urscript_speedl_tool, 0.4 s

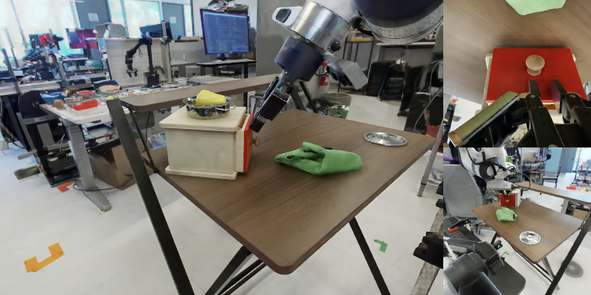R 67 151 474, -50 86 11, -19 1 -98, 21. Camera 248, -1 39 92, 100 4 0

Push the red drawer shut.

speedl(in_tool([-0.020, 0.000, 0.013, 0.01, 0.00, 0.00]), a=5)
rq_move(197)
